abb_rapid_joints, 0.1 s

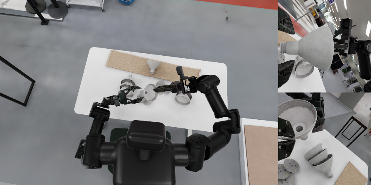R joints -40 -51 29 -103 -89 72 23, 404 -81 236, 2 87 -49, 60 -40 -69, 5. L joints 5 20 -9 -107 -1 -19 -58, 390 4 212, 29 -95 -8, -86 -22 -47, 59. Camera 13 33 1354, 31 -1 -95, 2 -100 1
T_ROB_R: MoveAbsJ [-39.8,-51.4,29.1,-102.8,-89.4,71.6,22.6], vmax, fine, tool0;
T_ROB_R: g_MoveTo 5.2;
T_ROB_L: MoveAbsJ [5.1,19.6,-8.6,-107.1,-1.2,-18.7,-58.0], vmax, fine, tool0;
T_ROB_L: g_MoveTo 58.9;

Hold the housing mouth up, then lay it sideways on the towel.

T_ROB_R: g_MoveTo 0.0;
T_ROB_L: MoveAbsJ [3.5,19.9,-11.2,-106.4,-2.2,-18.0,-56.3], vmax, fine, tool0;
T_ROB_L: g_MoveTo 46.8;
